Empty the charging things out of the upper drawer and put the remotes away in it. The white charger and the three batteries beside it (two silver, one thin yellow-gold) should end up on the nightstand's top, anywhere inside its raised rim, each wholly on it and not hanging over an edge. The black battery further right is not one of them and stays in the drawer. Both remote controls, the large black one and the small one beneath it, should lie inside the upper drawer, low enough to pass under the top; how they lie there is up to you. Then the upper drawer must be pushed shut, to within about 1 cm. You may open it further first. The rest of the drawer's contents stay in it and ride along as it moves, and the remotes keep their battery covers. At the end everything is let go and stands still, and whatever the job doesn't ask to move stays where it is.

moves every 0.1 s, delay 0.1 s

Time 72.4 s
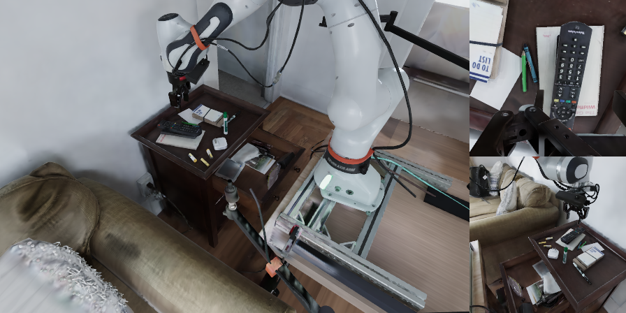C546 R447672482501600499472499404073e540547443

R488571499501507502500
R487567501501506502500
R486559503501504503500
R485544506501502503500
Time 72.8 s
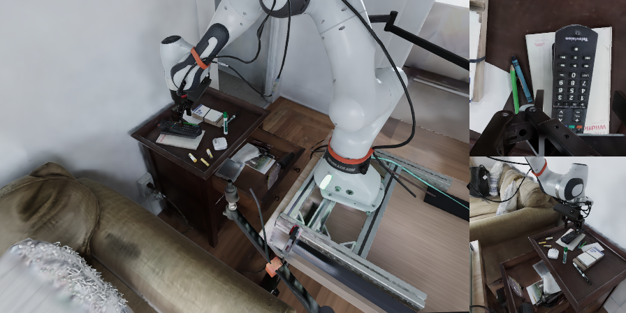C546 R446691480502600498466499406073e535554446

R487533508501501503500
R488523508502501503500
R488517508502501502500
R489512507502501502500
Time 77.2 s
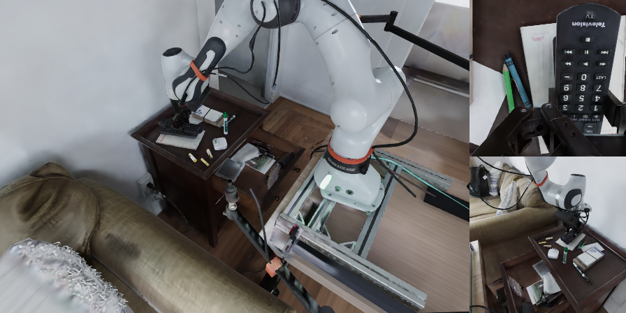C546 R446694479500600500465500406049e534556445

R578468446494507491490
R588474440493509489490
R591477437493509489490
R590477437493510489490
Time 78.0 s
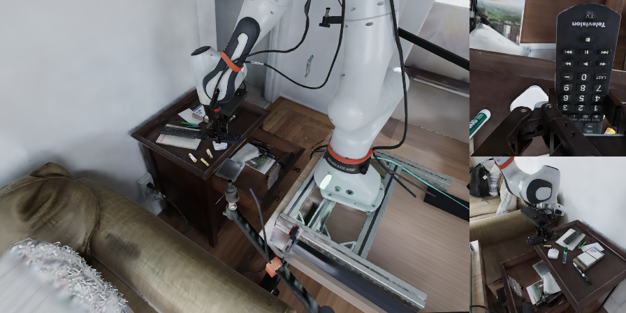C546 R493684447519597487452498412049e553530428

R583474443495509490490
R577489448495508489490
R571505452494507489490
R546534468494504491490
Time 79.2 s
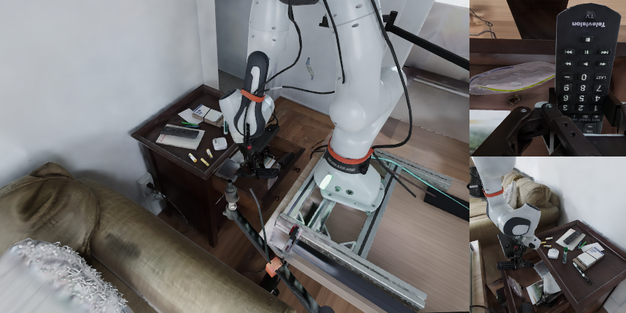C546 R523714427533591475444498417049e540544438

R460542522514501518490
R465539520515501520490
R471539516516501521490
R480536511513501518490
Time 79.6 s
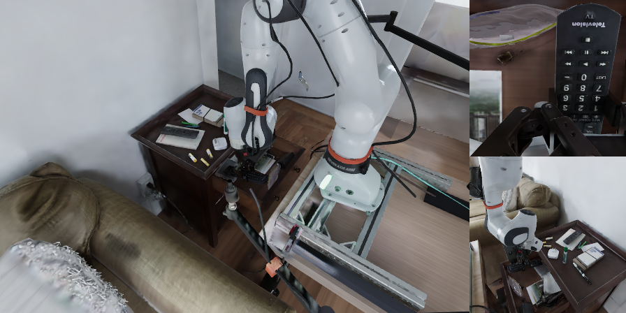C546 R514723433516598487443498418049e531552437

R487532507511500514490
R490525506508500509490
R492519508506501507490
R493514509504501504490
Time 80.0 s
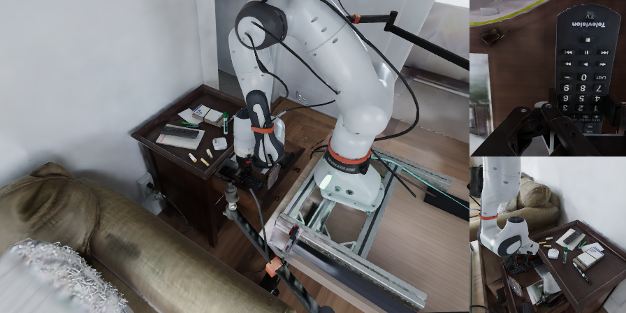C546 R511729434502600496444498417049e521561430

R494510509503501502490
R494509508503501501490
R494508508503501501490
R494508507
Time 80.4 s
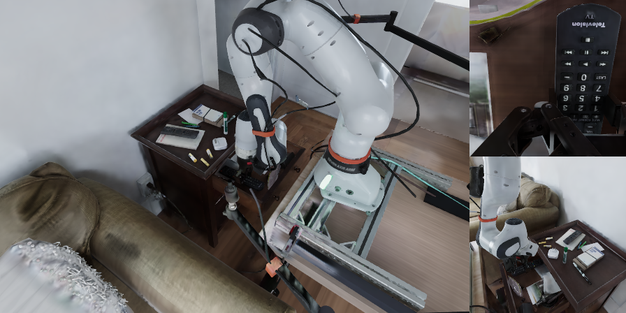C546 R511730434500600498444498417049e519563429

R495508505
R497507503
R498505502
R500503501
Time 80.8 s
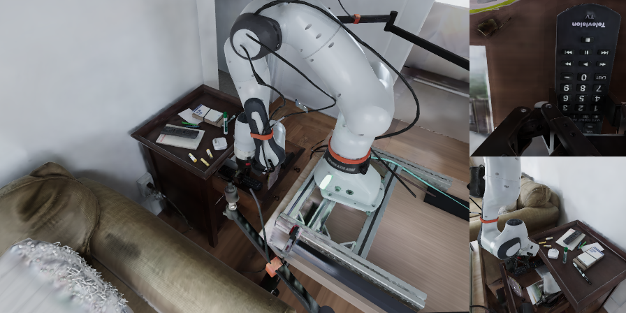C546 R509732436499600500444500417049e517565428

hold
hold
R500498499
R500498499
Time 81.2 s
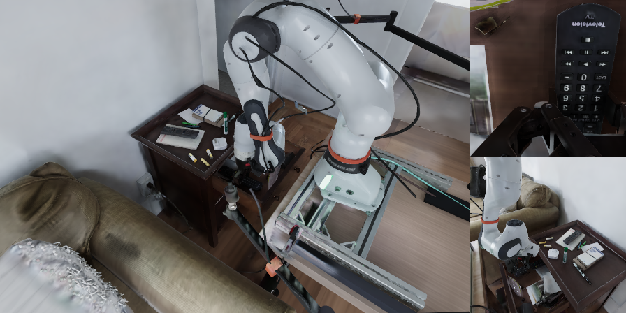C546 R509733436499600500443500418049e517566427

R500498499
R500498499
R500498499
R500498499
R500498499
R500498499
R500498499
R500498499
R500498499
R500498499
R500498499
R501498499
R501499499
R502499499
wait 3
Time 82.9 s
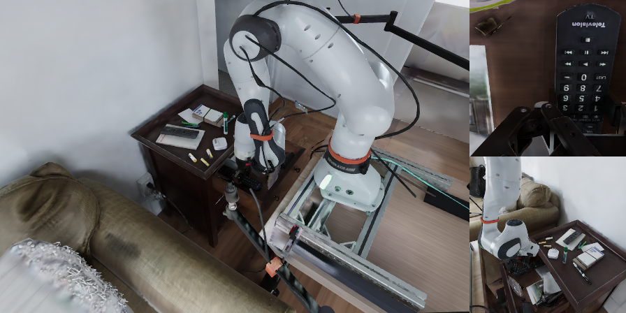C546 R509732436499600500443500418049e517565427

hold
hold
R500500500499500500514
R500500500499500500513
R500500500499500500513
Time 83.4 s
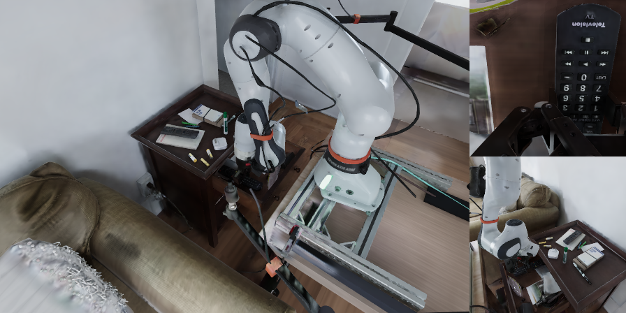C546 R509732436499600500443500418055e517565428

R500501501499500500507
hold
R502502500
R501501500
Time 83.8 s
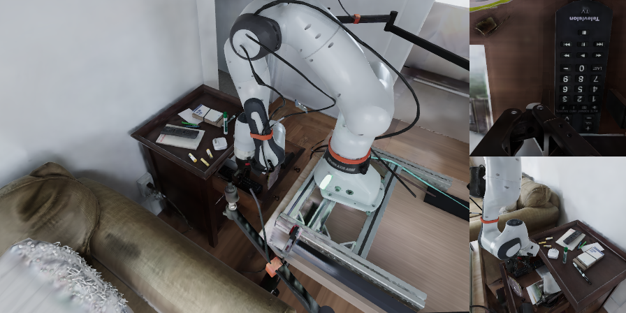C546 R509732436498600500443499418062e517565428

hold
hold
hold
hold
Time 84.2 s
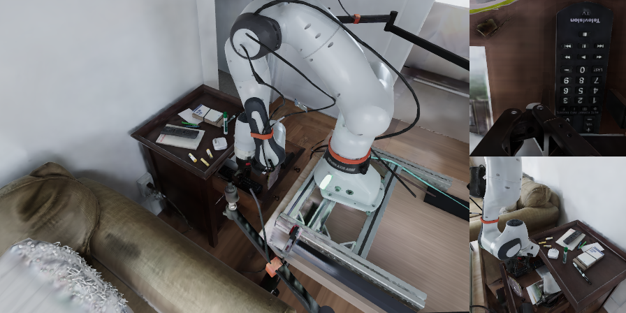C546 R510732436499600499443499418062e518565429

R500490500
R501478500
R498453502501499500500
R496432504501498500500
R488413511501495500500
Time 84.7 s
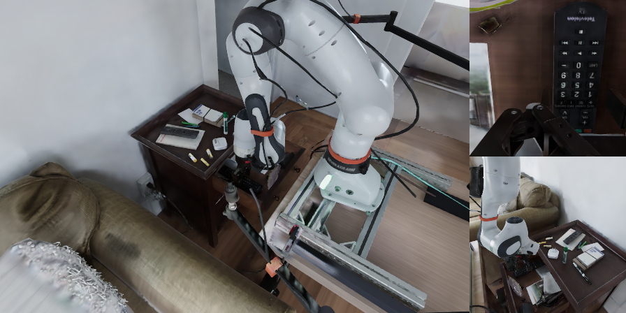C546 R508725436499600499444499417062e524556428

R482401517500493500500
R478395521500492500500
R477394524501492501500
R475399529502491501500
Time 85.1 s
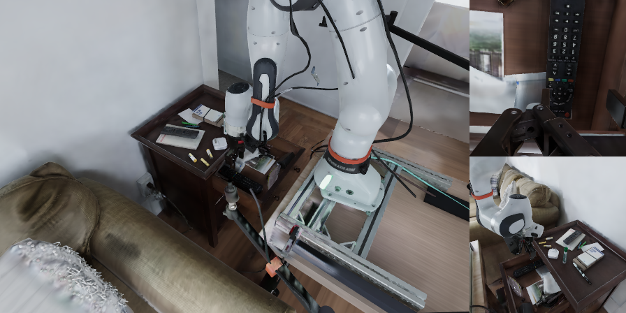C546 R501703440500600498449498414062e541537427

R473406528502491500500
R457433533501490500500
R439456538500490501500
R423480544498491501505
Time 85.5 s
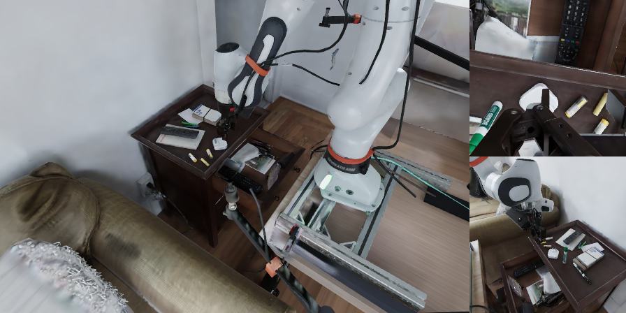C546 R490673453500600503459503409062e561525420

R414498548496492501505
R408510552496492501505
R406517556496491501500
R412520551496492500500
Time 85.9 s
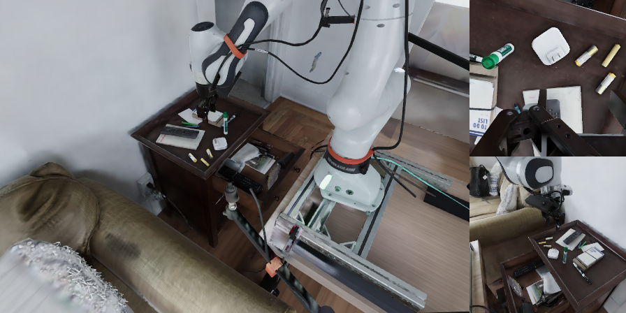C546 R469667467499600503467503406068e555530428

R418521545496493500500
R432520532497494500500
R445518522498495500500
R459516512499497500500
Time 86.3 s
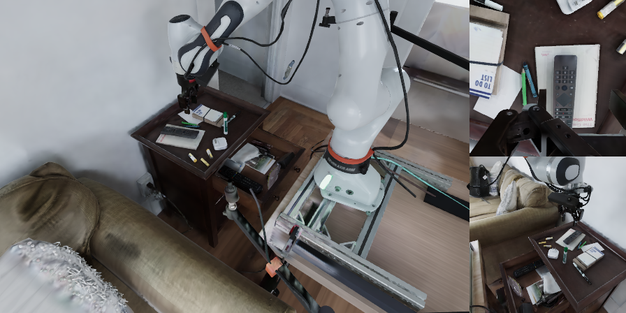C546 R452669480499600501473500404068e546540439

R469514506
R477513501
R483512498
R486512497
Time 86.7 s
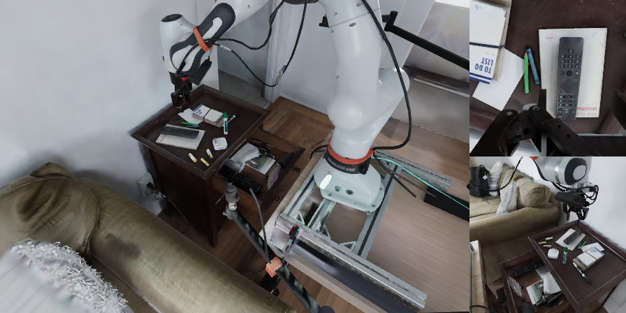C546 R448670483500600500473500404068e543544441

R488512496
R488512496
R488512495
R489511495
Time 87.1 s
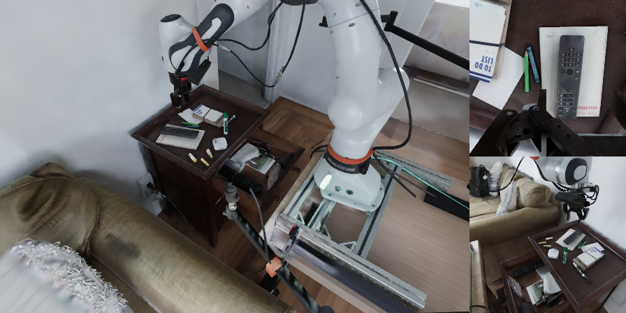C546 R447671483500600501474500403068e542545442

R491508497
R495504499
R498500501
R500498501
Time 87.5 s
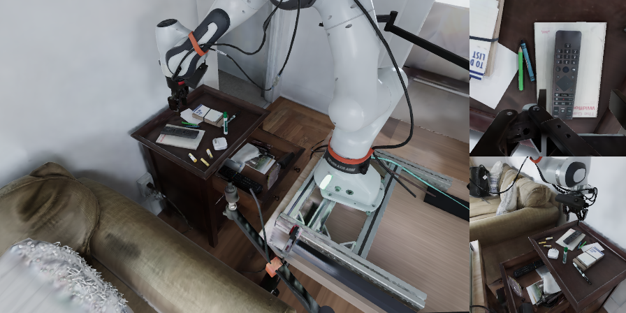C546 R444673482500600500475500403068e539547442

R501497500
R501498499
R501498498
R501498498
R501498498
R501498499
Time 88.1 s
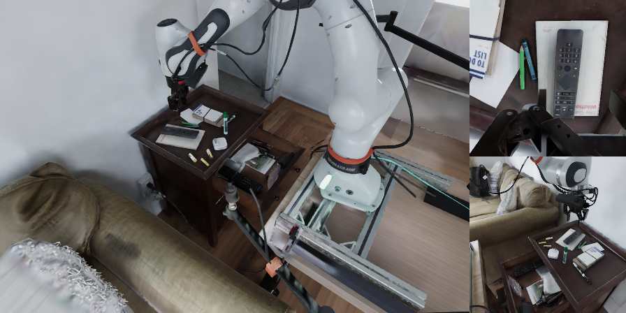C546 R444673482500600500474500403068e539547442

R501498499
R501498499
R501499499
R502499499
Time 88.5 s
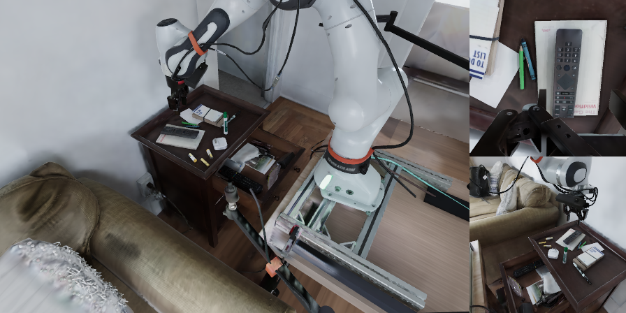C546 R444673482500600500474500403068e539547442

R502500499
R502500499
hold
hold
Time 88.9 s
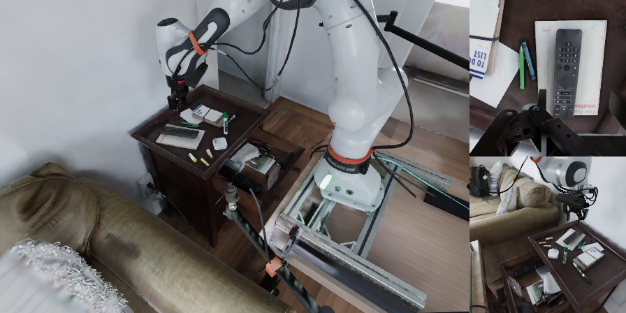C546 R444673482500600500474500403068e540547442

hold
hold
hold
hold
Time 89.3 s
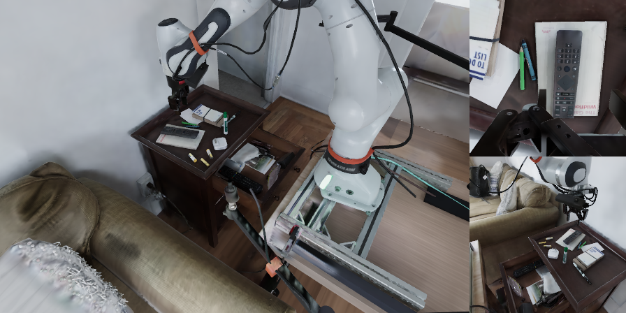C546 R445673482499600500474500403068e540547442

R499509500
R498518500
R496537501
R494553502500501500500
R492567505
R491574506501502499500
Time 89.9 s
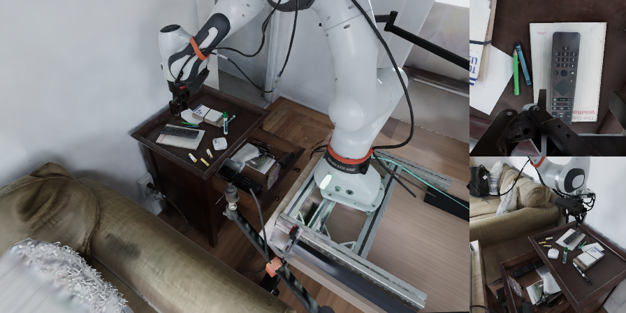C546 R445682480498600498474498404068e537551444

R489569508
R487562508503502499500
R487548509503501499500
R488537509504501499500
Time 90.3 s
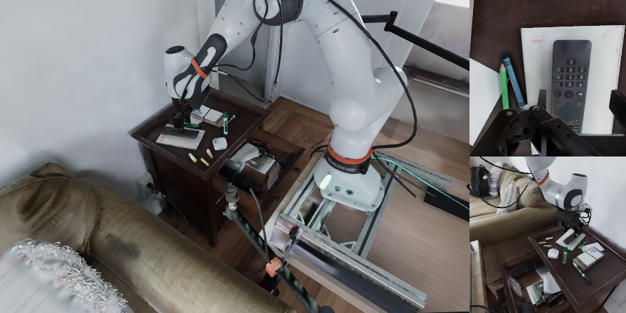C546 R445698480498600497473496404068e533559448

R489526509504500499500
R490519509504500499500
R491514509504500499500
R493512509504500498500
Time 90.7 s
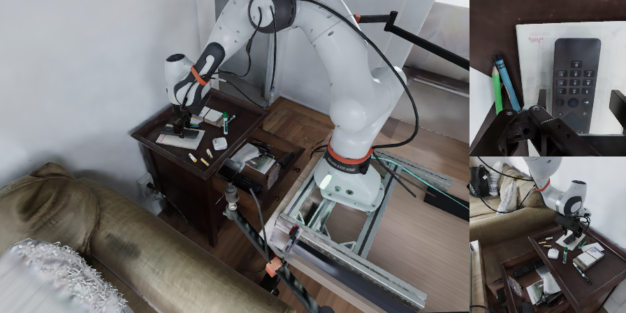C546 R444704480498600497472496404068e531564449

R494511508504500498500
R494510507504500498500
R494510507503500498500
R495510507503500498500
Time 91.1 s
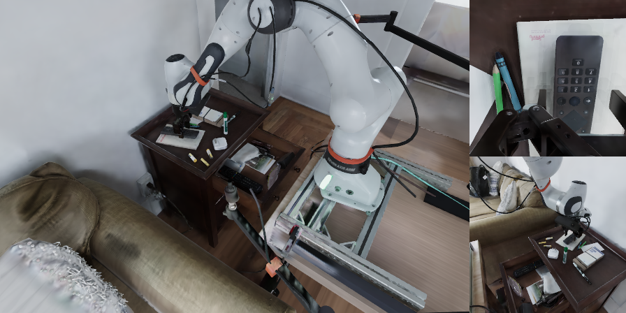C546 R443704481498600497472497404068e530565449

R496510506503500498500
R497508504
R499504502
hold
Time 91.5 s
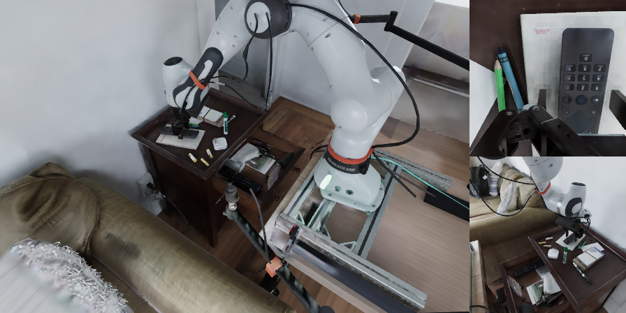C546 R442707482499600500473500404068e529567448

R502498501
R503497500
R503497499
R503498498
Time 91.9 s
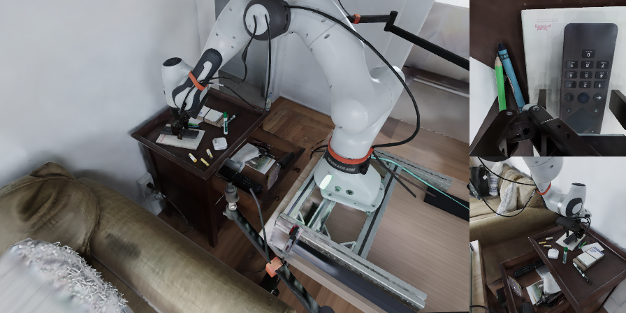C546 R442707483499600500472500404068e528568448

R503498498
R502497498
R502497498
R501497499
R501497499
R501497499
R501498498
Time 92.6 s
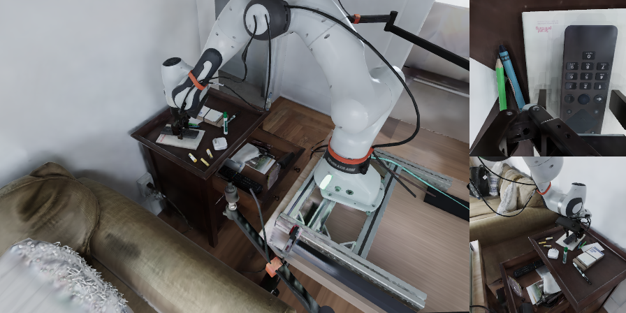C546 R442707483500600500472500404068e528568448

R501499498
R502500498
R502500498
R502500498
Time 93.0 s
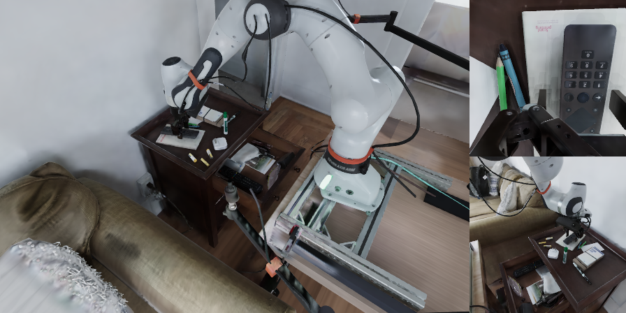C546 R442706482500600500472500404068e528567448

hold
hold
hold
hold
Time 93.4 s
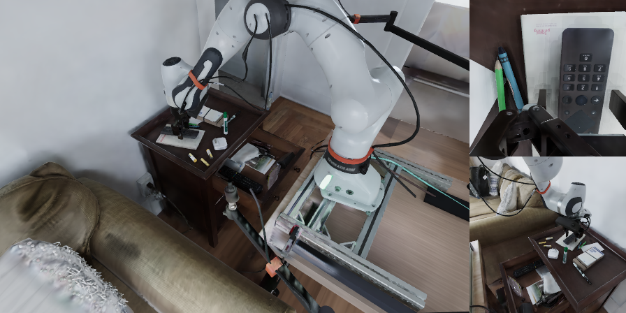C546 R442706482500600500473500404068e528567448

hold
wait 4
R499501500500500501460
R499501501500500501460
R499501501500500501460
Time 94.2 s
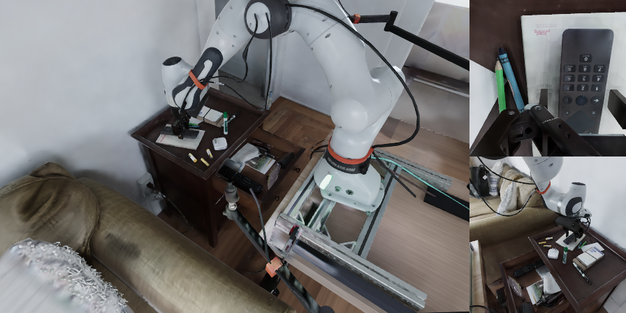C546 R443706482500600500472500404060e528567448

R499500501500500501460
R498500500500500501460
R498500500500500501460
R498500500500500501460
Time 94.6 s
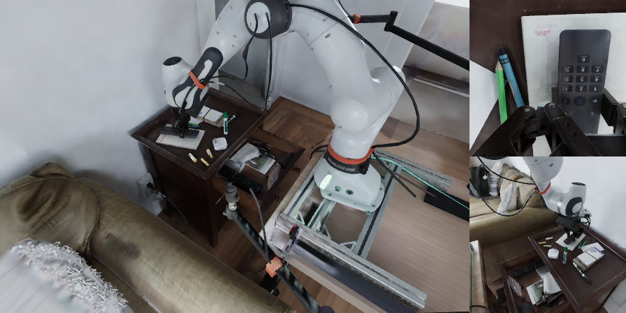C546 R443706482500600500472500404044e529567448

R499501500
hold
hold
hold
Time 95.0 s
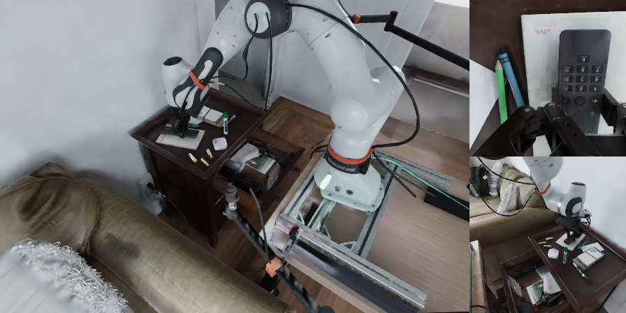C546 R442706482499600500472500404044e529566448

R503490498
R507480496
R525467487499502499490
R542455480499504497490
R564456471498506495490
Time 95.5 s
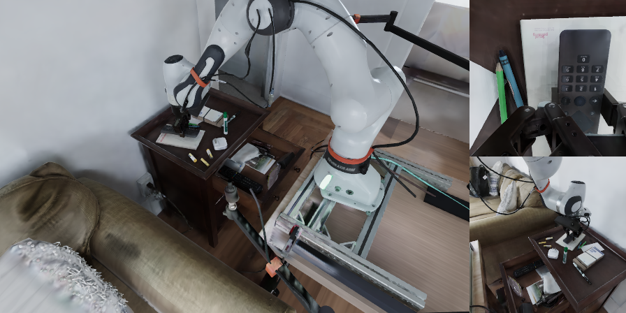C546 R446702480499600499472499404044e532561447

R581459464498508494490
R591465459498510494490
R596469456498511494490
R596470456498511494490
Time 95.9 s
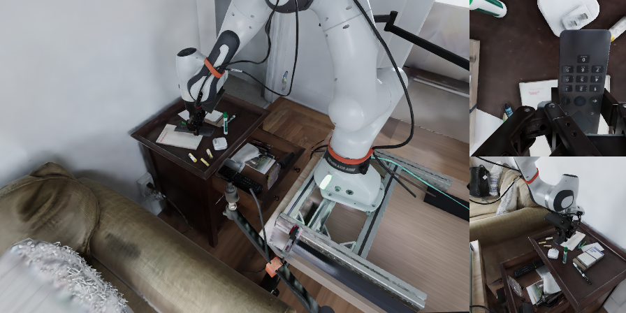C546 R468694470505600496465498406044e542546442

R595469457498511494490
R593468458498511495490
R591467459499511495490
R590467460499510495490
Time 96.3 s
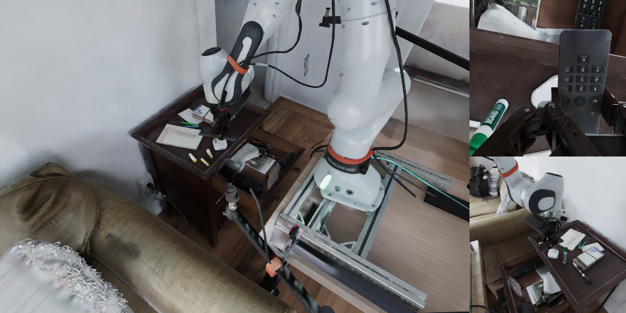C546 R495688458511599491455497411044e554532432

R589467462500509495490
R586478464500509495490
R584488466500509494490
R562517476500506495490
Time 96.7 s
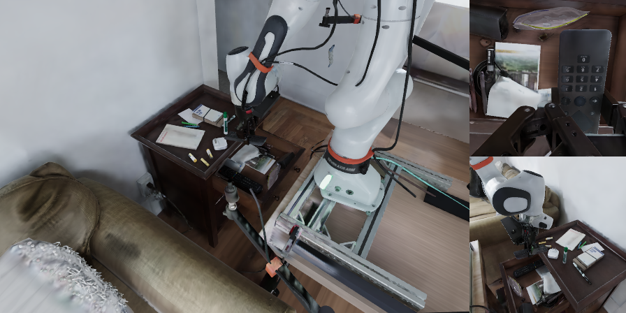C546 R521684445517598487445498416044e564524422

R540543486499503496490
R516564497498502497490
R499580502496502498490
R490586504495503498490
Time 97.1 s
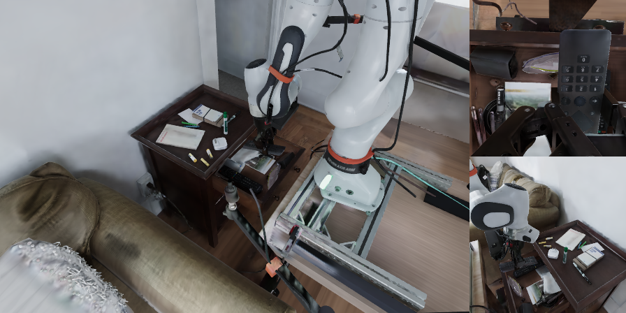C546 R534695441519597488444500417044e561528427

R486588506496502497490
R484580510498501497490e429573546
R483572513501500498490
R475557521504500501490
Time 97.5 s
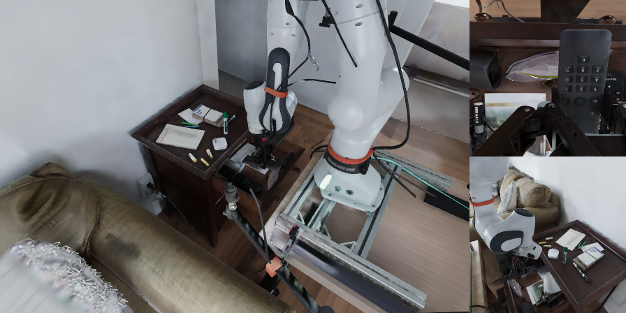C546 R531715440519597483443497418044e546543443

R468544527506500504490
R466536530510500509490
R468533531512501513490
R475529525512501512490
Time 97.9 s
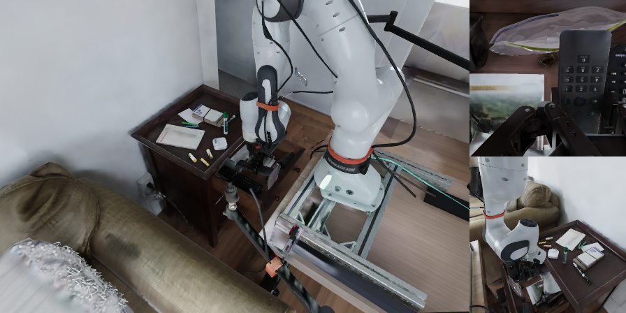C546 R523725446509599489443496418044e535555445

R481527520511500510490
R486523516509500506490
R489519515507500504490
R492514513505500502490
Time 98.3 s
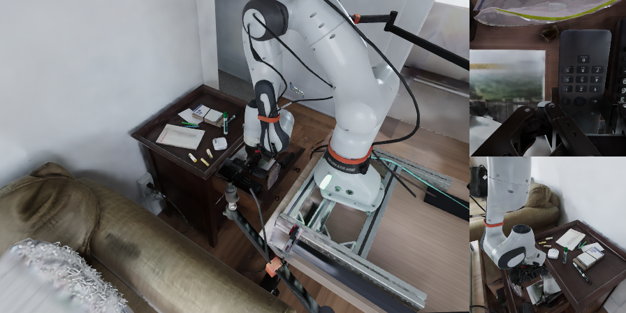C546 R519730448500600496443497418044e528562443

R493510513504500500490
R495507513503500499490
R495506512
R496506511
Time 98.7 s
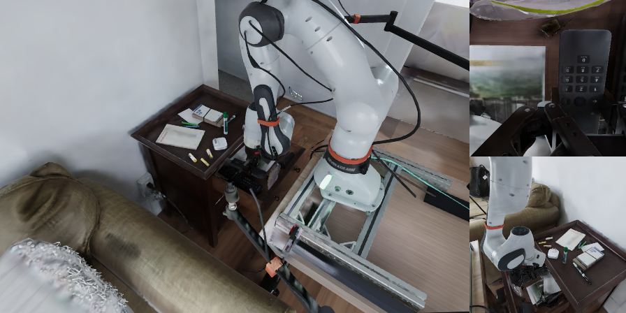C546 R518731449498600498443497418044e525565443

R497506510
R497506508
R498505505
R500504502
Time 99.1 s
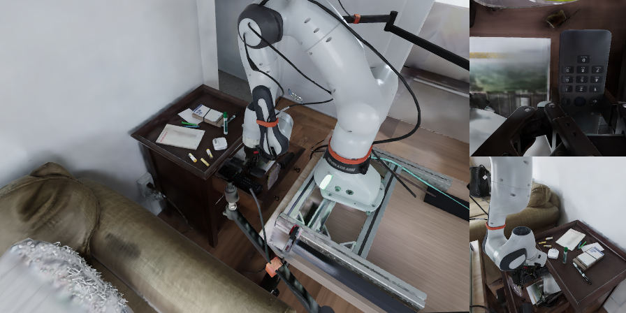C546 R517732451498600500443499418044e524565442

R501502500
R502500500
R502499500
R502498500
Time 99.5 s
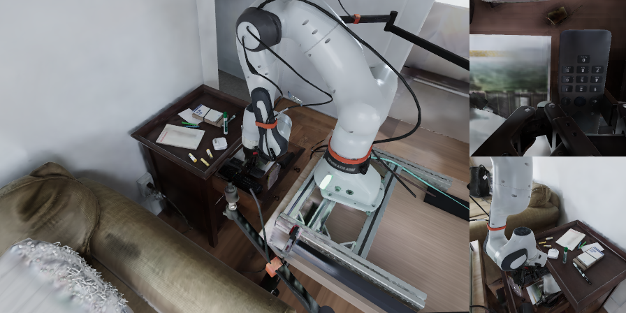C546 R517733451499600500443499418044e524566441

R501498500
R501498500
R500498500
R500498500
R500498500
R500498500
R500498500
R500498500
R500498500
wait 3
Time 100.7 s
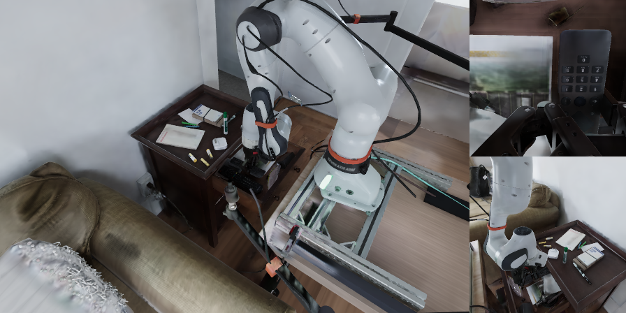C546 R517733452499600500443500418044e524566441

hold
hold
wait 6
R499500499500500501514
R499500499500500501513
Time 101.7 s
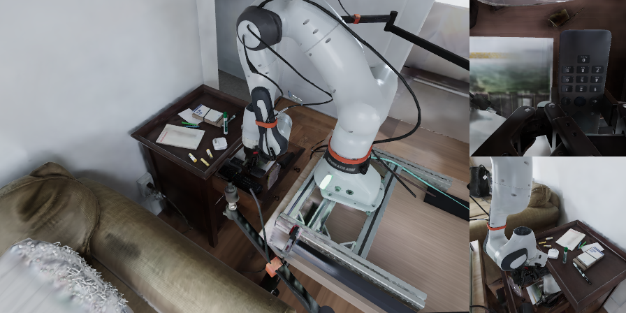C546 R518733452500600500443500418044e524566441

R499500499500500501513
R499500500500500501507
hold
hold
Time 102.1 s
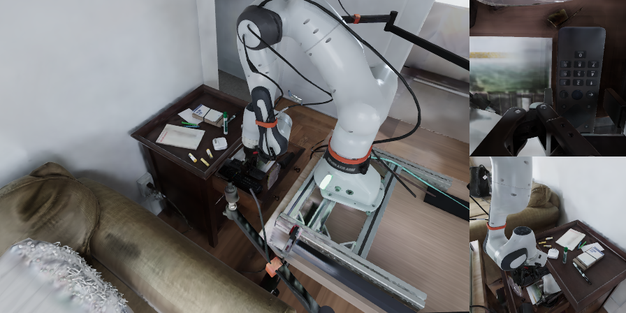C546 R517732452499600500443499418057e524566441

hold
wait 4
R501490499
R502478499
R508459485498500497492
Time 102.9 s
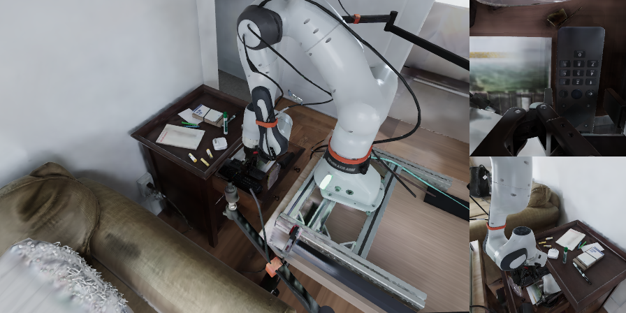C546 R517732451499600500443499418057e526563441

R513442472496499494492
R523436449492499488479
R529434432489500483486
R534442420488501481473
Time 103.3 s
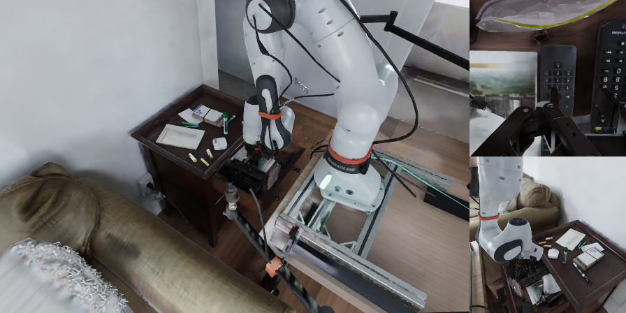C546 R521719439506600493444497417036e533551437

R537451415489501480484
R540472415489501479470
R541490414489502478479
R535516430492502482483
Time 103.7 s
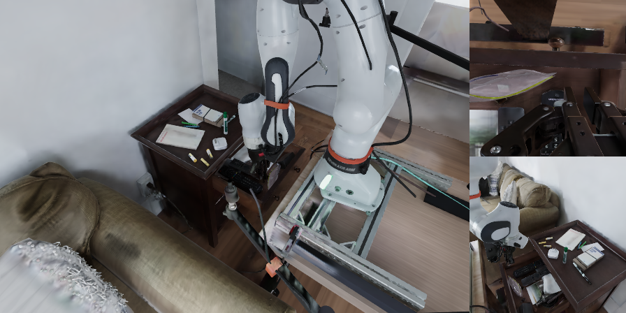C546 R531708413524595480445497416006e540540432

R528535446494503486494
R517546468497503490500
R506552484499504494500
R492541501501503498500
